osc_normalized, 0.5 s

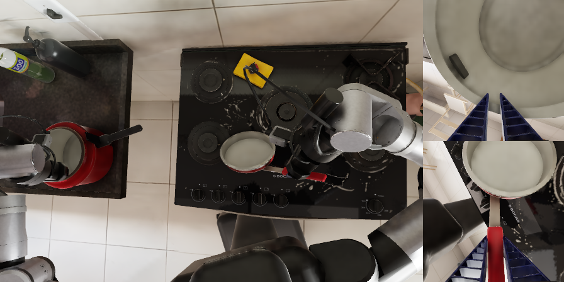R 212 -195 148, -26 44 -86, 55 -67 -50, 25. L 417 509 150, -3 36 -93, -27 -90 -34, 19. Camera 280 -100 896, 11 12 -99, -31 -94 -15

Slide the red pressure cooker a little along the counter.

[0.101, 0.040, 0.102, 0.053, 0.235, -0.155, 1.00, -0.127, 0.004, 0.003, 0.001, -0.005, 0.049, 0.62]
